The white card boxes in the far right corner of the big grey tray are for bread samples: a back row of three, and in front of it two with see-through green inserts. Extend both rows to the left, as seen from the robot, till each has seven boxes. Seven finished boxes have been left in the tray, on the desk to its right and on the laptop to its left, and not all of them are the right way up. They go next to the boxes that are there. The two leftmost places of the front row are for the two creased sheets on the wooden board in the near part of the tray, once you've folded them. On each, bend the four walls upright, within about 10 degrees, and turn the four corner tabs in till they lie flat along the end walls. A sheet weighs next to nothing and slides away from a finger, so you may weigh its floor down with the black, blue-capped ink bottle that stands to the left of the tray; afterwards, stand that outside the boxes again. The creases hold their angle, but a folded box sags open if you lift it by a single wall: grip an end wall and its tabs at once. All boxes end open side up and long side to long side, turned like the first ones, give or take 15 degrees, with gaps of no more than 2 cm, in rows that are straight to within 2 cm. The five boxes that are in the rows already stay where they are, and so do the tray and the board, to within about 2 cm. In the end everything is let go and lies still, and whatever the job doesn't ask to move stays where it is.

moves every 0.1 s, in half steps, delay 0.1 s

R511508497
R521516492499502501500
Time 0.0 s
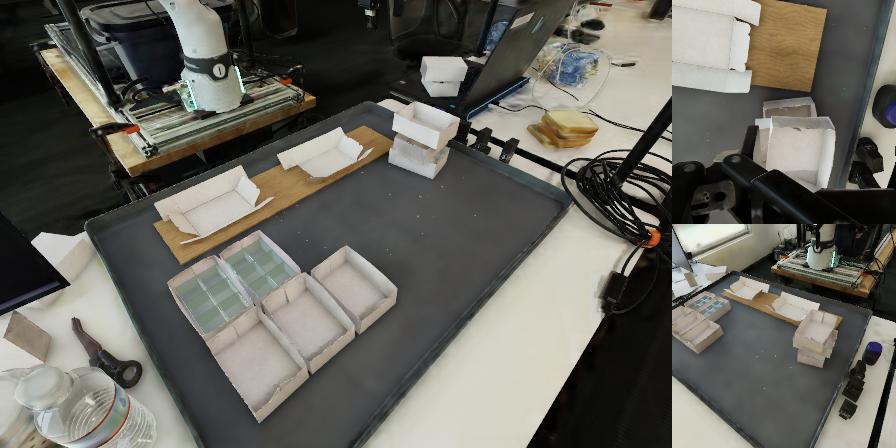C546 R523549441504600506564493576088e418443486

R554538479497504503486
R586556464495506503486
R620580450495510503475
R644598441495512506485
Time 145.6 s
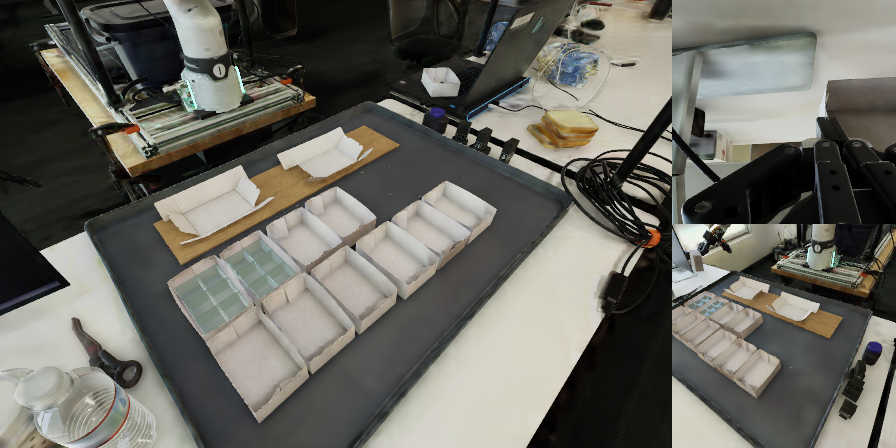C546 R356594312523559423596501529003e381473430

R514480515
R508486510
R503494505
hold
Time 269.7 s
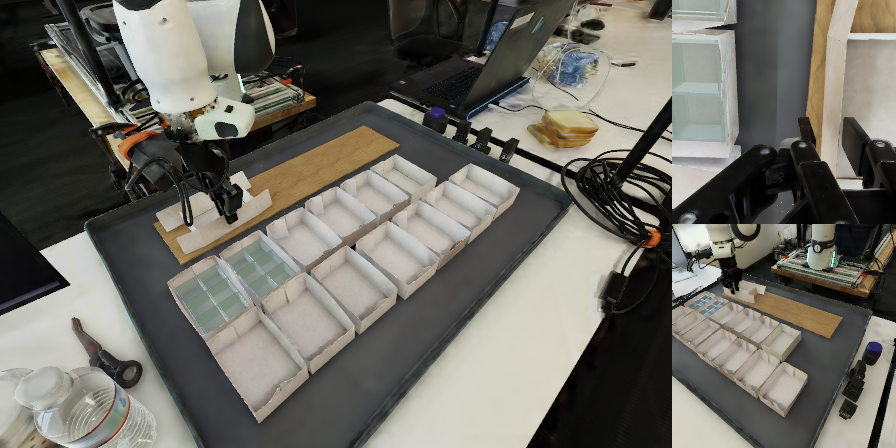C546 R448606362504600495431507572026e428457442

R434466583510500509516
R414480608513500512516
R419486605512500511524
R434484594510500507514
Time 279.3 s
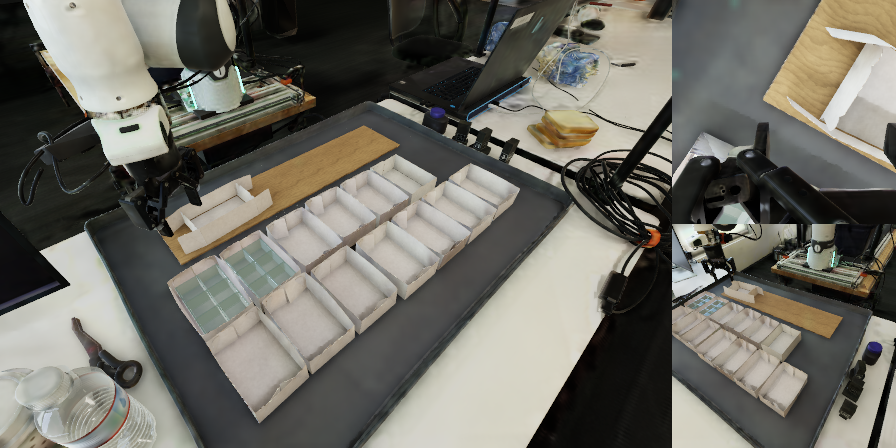C546 R432600352500600500531500595077e428458440

R499496499
R499494501
R500496503
R502496504
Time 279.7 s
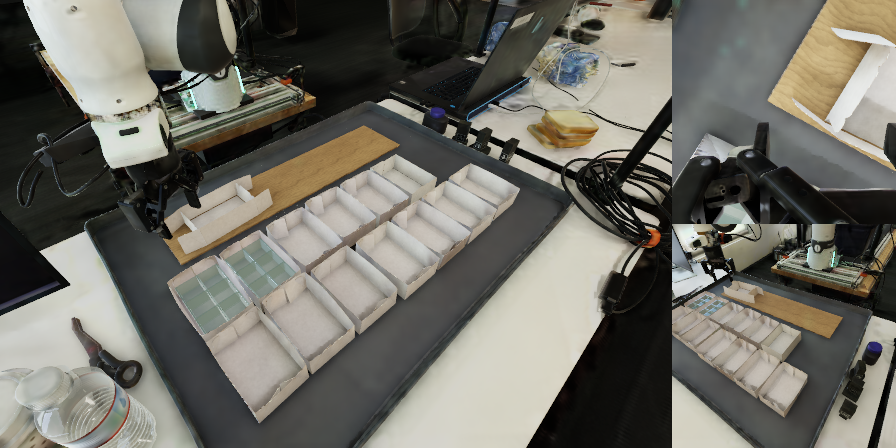C546 R431601351500600500532500595077e428458440

R502496504
R502496504
R502496504
R502496504
R502496504
R502496504
R502496504
R502496504
R500498506
R500500506
R500500506
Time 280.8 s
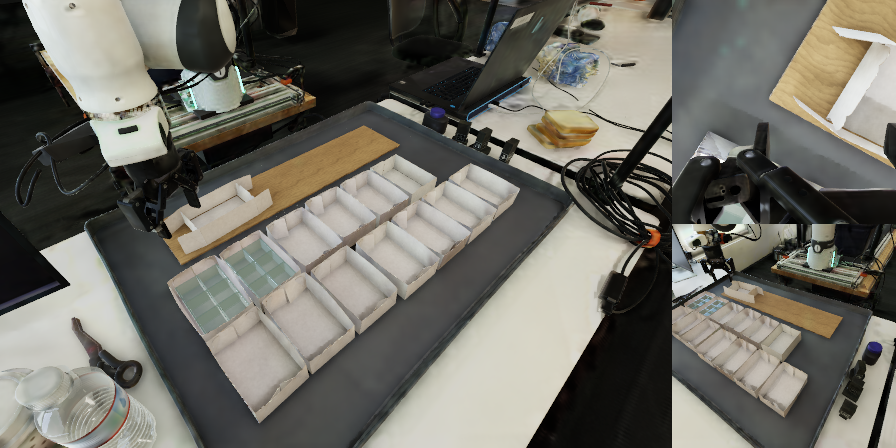C546 R431600351500600500532500595077e428458440

R500500506
R500500506
R502500504
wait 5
R497514500
R497530500
R496556499
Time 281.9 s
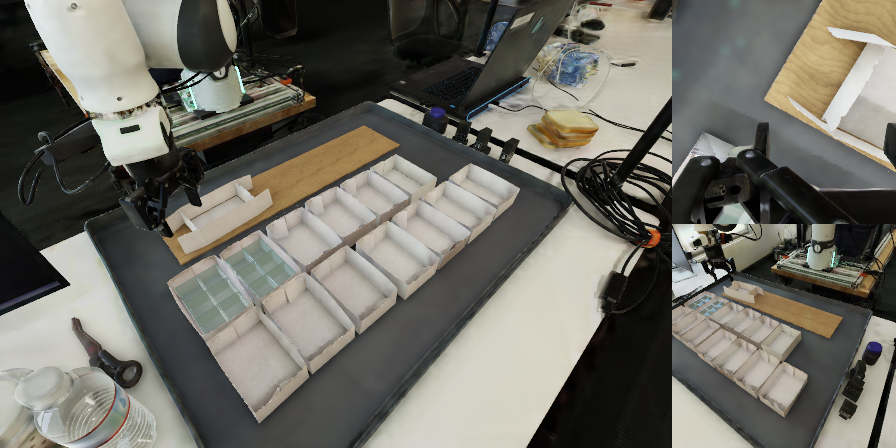C546 R432600352500600500532500595077e428458440

R494578495
R489590488
R488594484
R487580478
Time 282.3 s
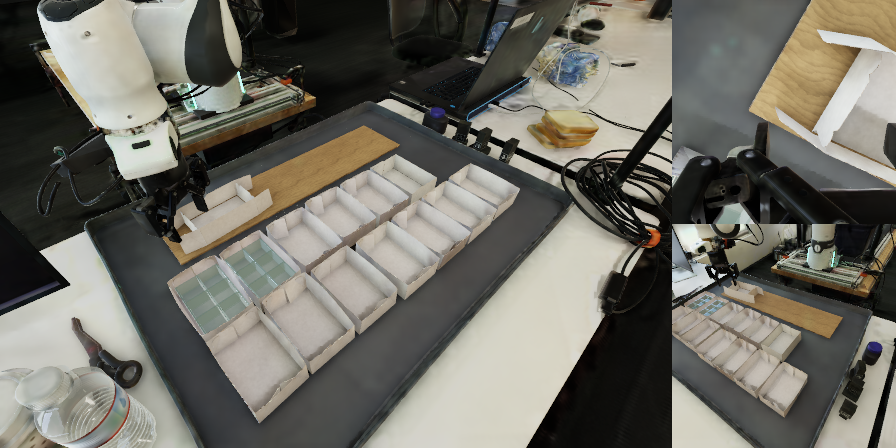C546 R432608355501600502532498595077e430460437

R490562475495498503500
R493538472493498502500
R494520471494498500500
R494510473494504500486
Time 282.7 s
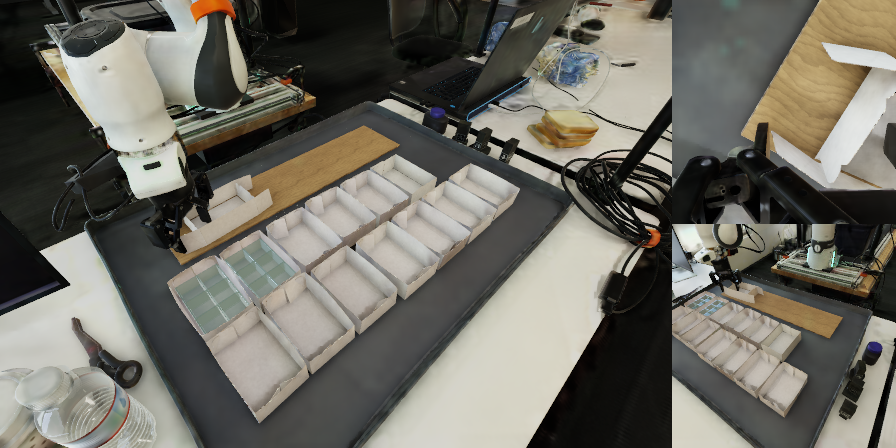C546 R431615355500600502531498595077e431464433

R493506475494508500486
R494506486494530500472
R491504495496552502482
R493504502496564502466
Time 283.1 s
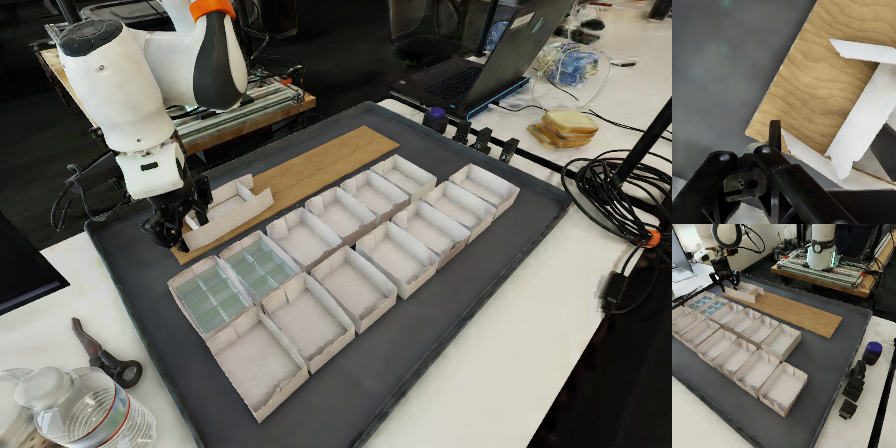C546 R432614355501600502538498593057e431464433

R498504509496566504476
R502504510496556504468
R503504508496544504479
R499502501495528503473
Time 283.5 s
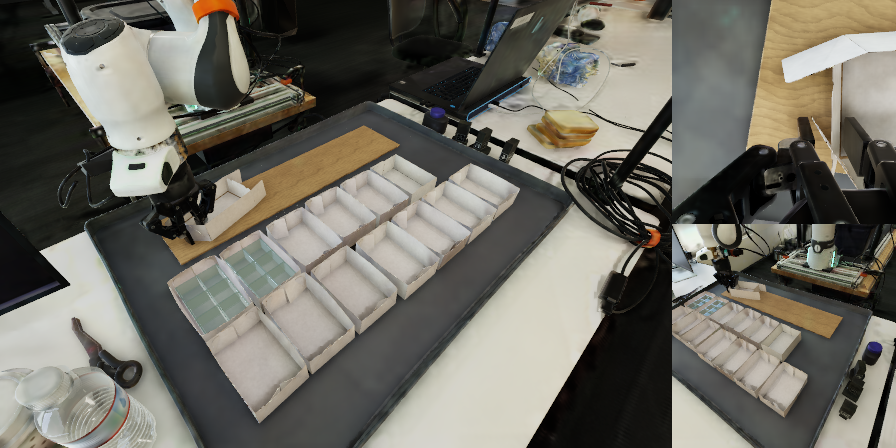C546 R432615356501600503563497578024e433464434

R493502496495518503479
R490502493495510503490
R490500491495508503500
R491500492495506503500
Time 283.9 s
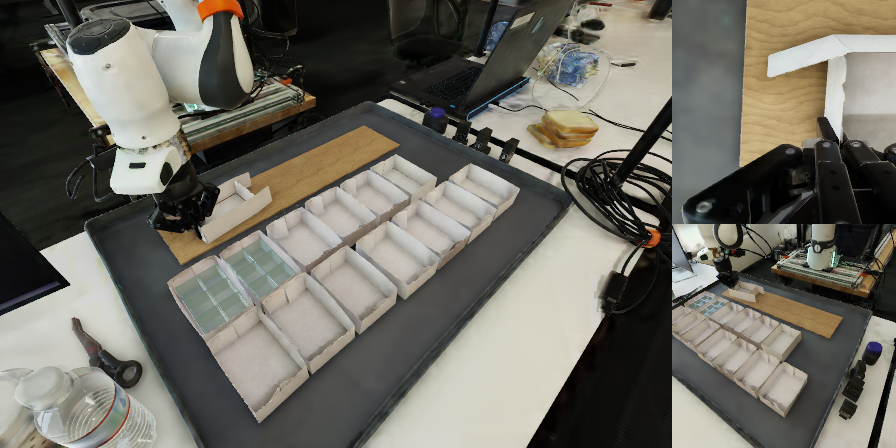C546 R433615357501600503569497572002e434464434

R492500490495504503500
R495502493495504503498
R497502497
hold
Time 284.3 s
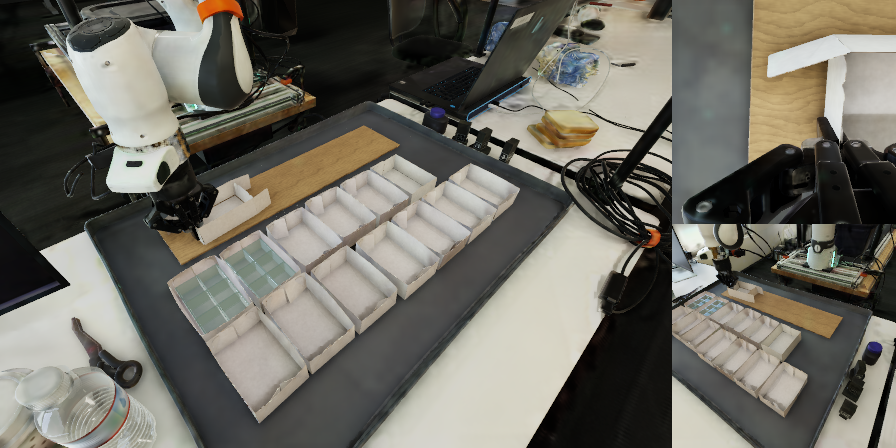C546 R432614357500600501570499571002e435464435

hold
R499502499500500500524
R499502499500500500524
R499502499500498500521
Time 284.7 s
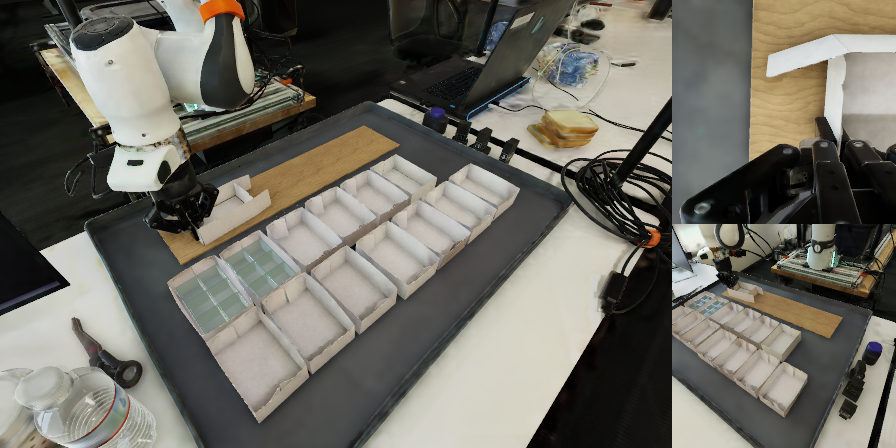C546 R432615357500600500571500571009e435464435

R499502499500498500511
hold
hold
hold
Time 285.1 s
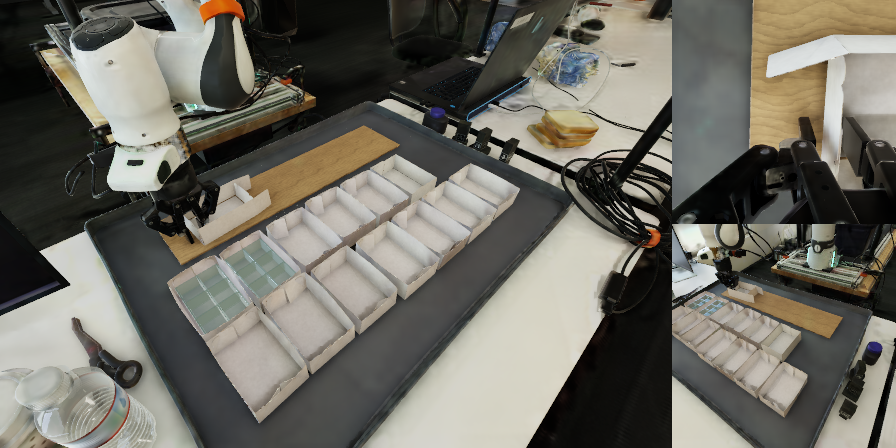C546 R432615357500600500571500571026e435464435

hold
hold
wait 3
R499488499
R499474499
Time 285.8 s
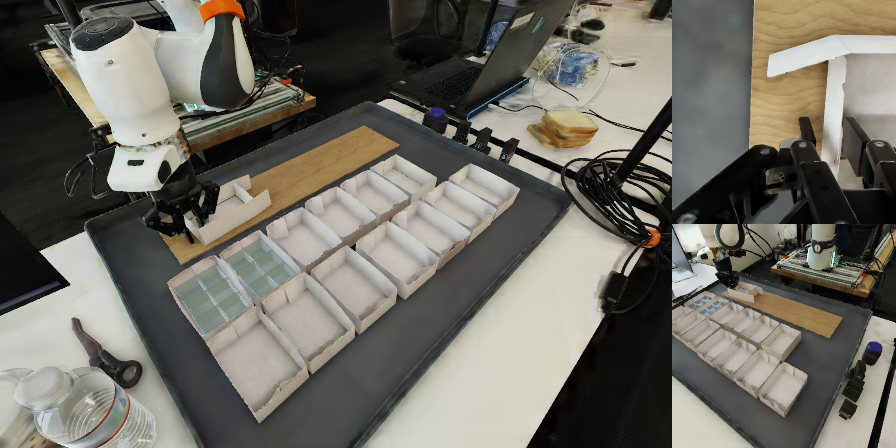C546 R432615357500600500570500571026e435463435

R499440499
R501408499
R502406507501508499500
R500416518504516498500
R485444532505540497519
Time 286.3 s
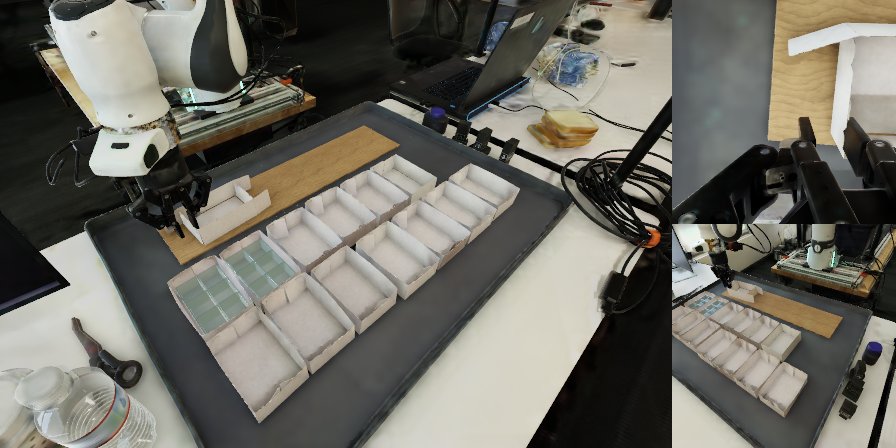C546 R431606353499600497571502571026e433460439

R467468540507560498519
R458484543507570498536
R460490542507570498526
R476490532506552500528
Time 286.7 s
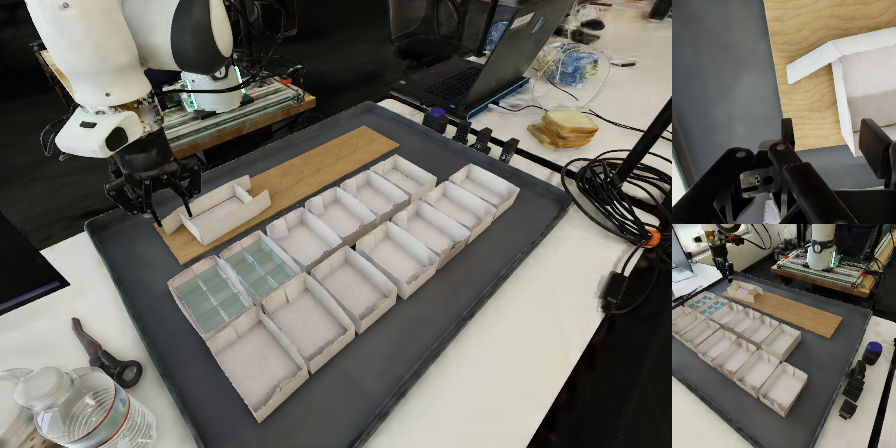C546 R425602356499600498587502549053e431457443

R493488523504536498518
R507486517503522497508
R511486515503514497500
R512486514503508497500
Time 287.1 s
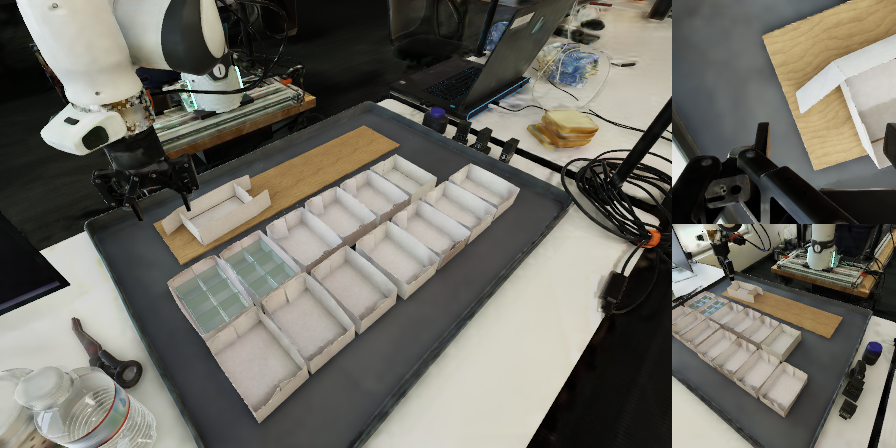C546 R422602358499600499594502534076e431456444

R511486512503506497500
R509488511503506497500
R509488511
R506492511
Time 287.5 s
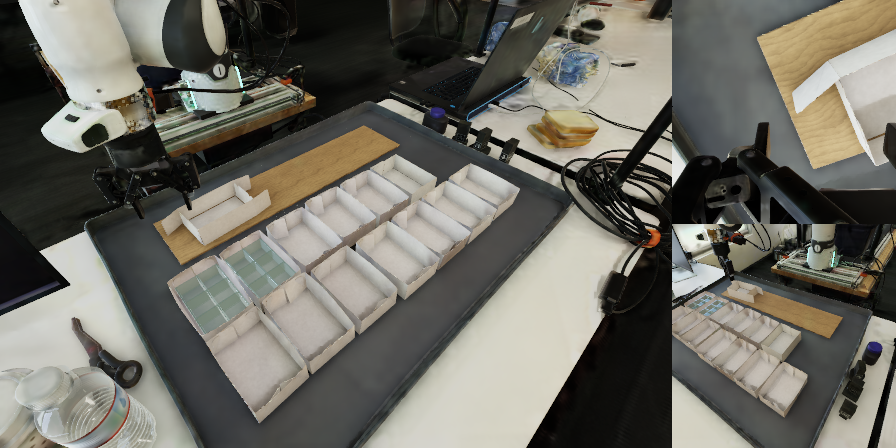C546 R422601359499600499595501532076e431456444

R503494508
R500498503
hold
hold
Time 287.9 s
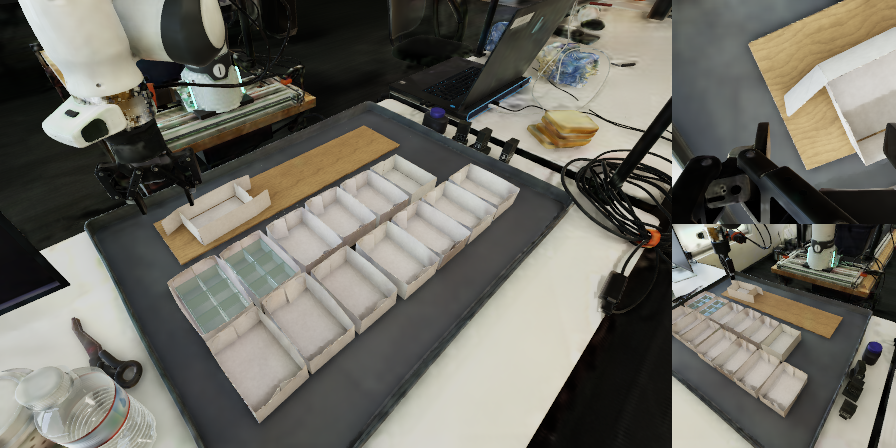C546 R423600360500600500595500531076e430455446

hold
hold
hold
hold
hold
hold
R497502497
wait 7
R499516499
R497530497
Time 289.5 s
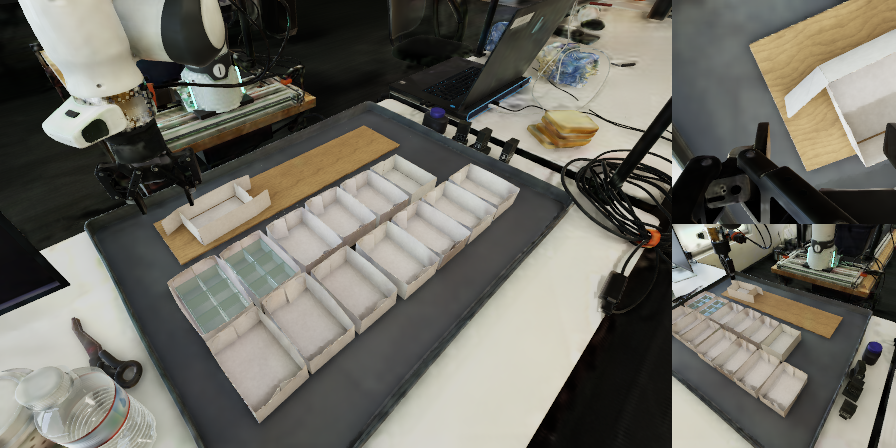C546 R423600360500600500595500531076e430455445

R498554496
R500574494
R499582489496502499500
R498582487
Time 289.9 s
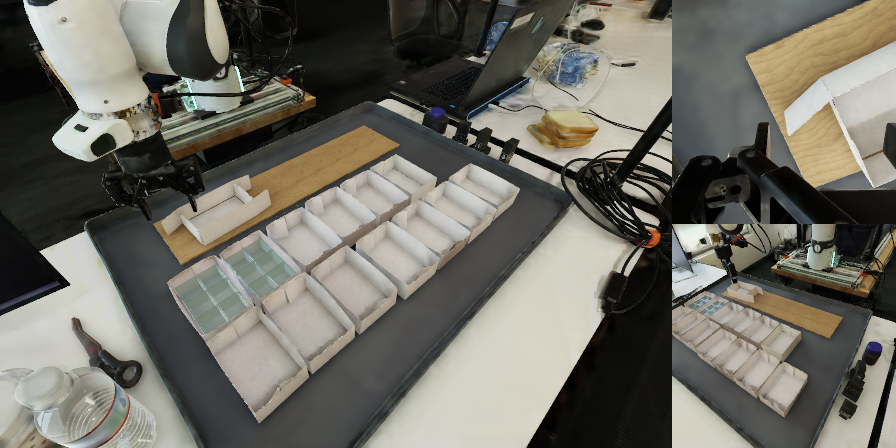C546 R423606361500600502595500530076e432458442

R496564486
R499548486
R499522486
R502504486494498497500
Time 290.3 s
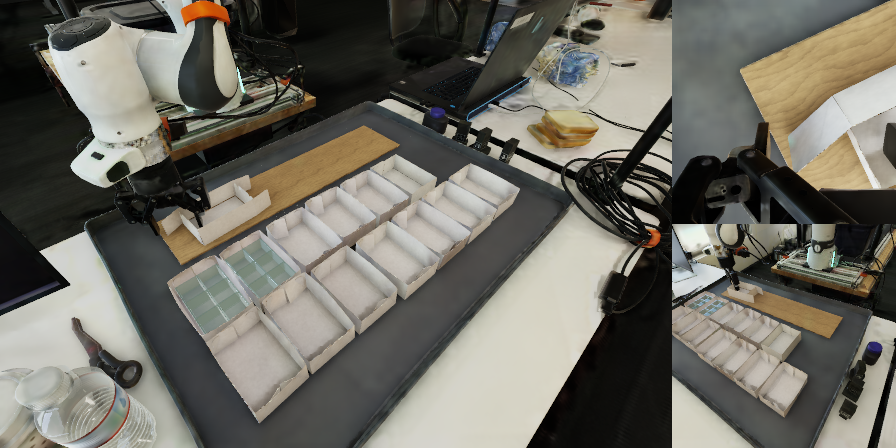C546 R422616361499600503596500529076e435463435

R504494487494494497484
R505490488494488497484
R512490492496466496470
R518490495496446496481
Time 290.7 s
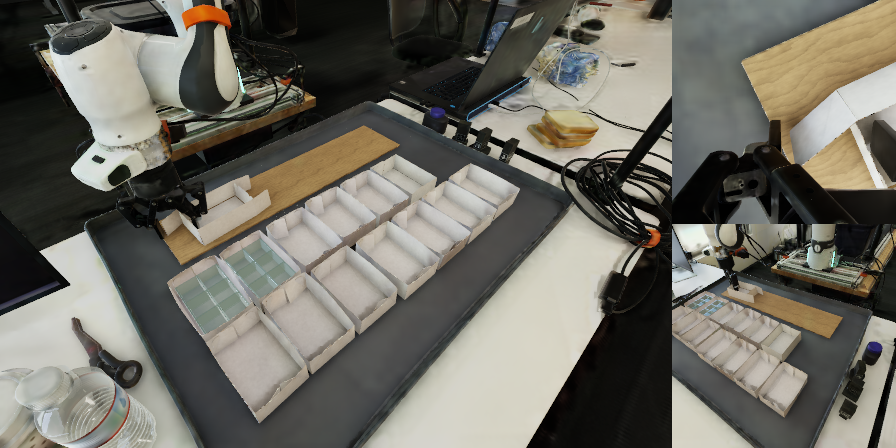C546 R422616360499600502595501533061e435464435

R523490499496434496465
R523490504497432497474
R515494508497444497467
R508496510497458497478
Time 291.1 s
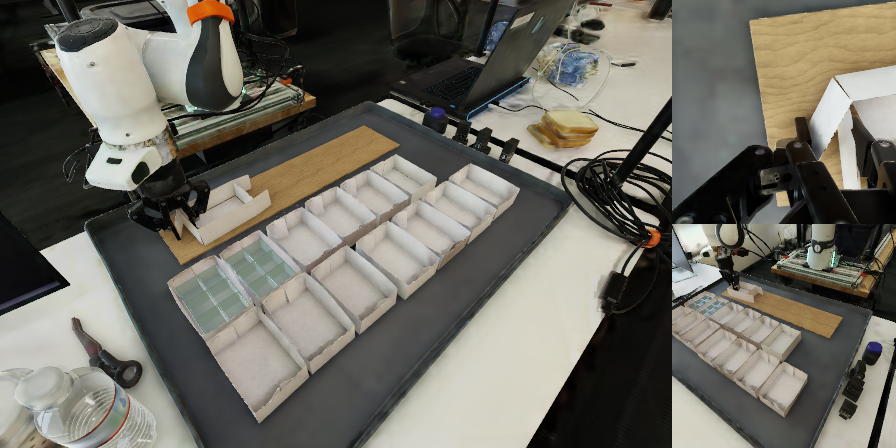C546 R426615359499600502581500559026e434463435

R502496510497474497478
R498496509496484499489
R496496510496490499492
R498496509496494499500
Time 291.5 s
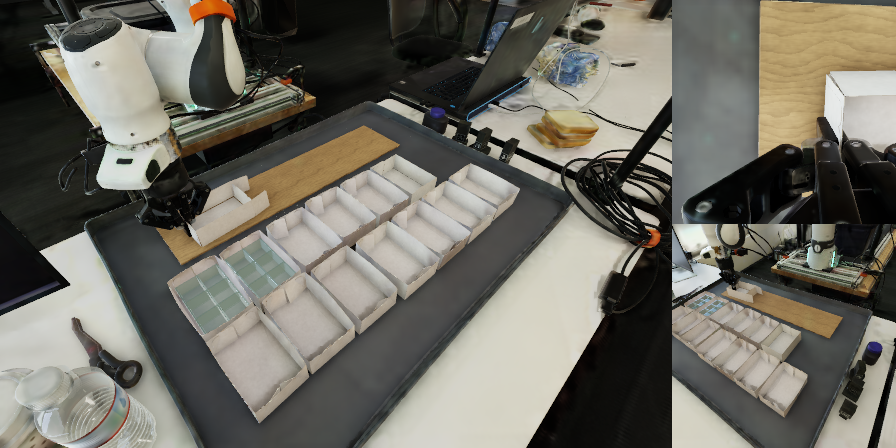C546 R427615360500600502573499569002e434463435

R498496509496496499500
R498496509
R498496509
R498496509
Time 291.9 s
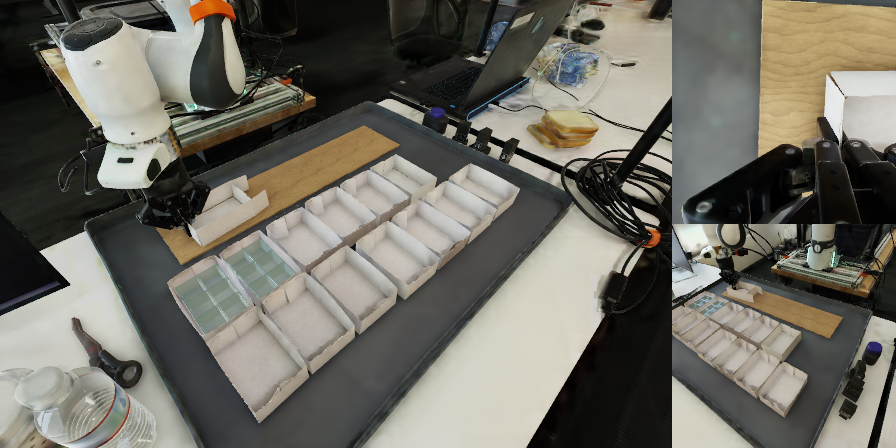C546 R427615360500600501571500570002e433463435

R498496509
R499496504
R501496501500500500524
R503496497500500500524
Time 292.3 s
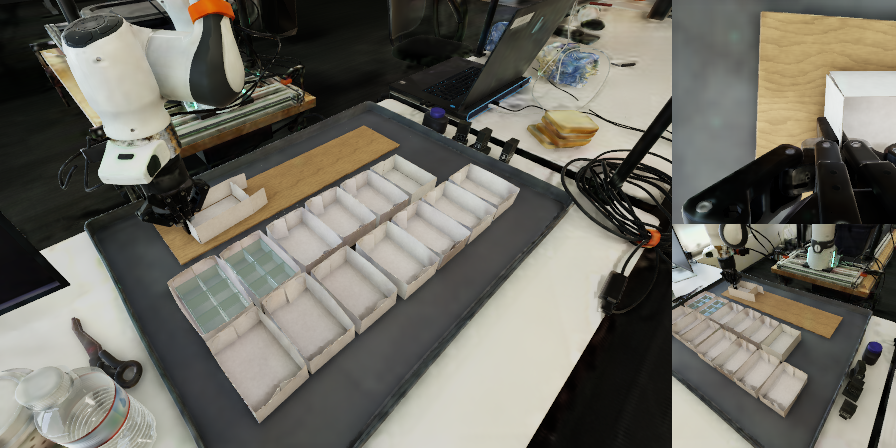C546 R426615361500600500571500571003e432462436

R504496496500500500521
R504498496500500500511
R504498496
R503500497
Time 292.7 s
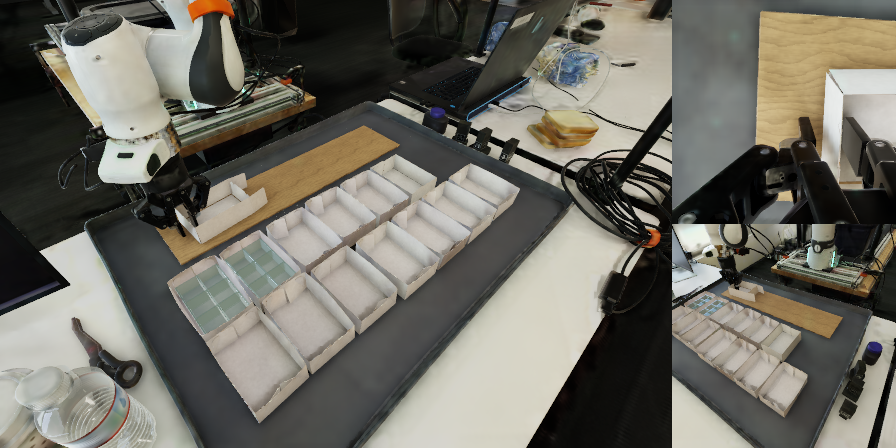C546 R426615361500600500571500571026e432462436

R503500497
hold
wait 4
R500488500
R499474499
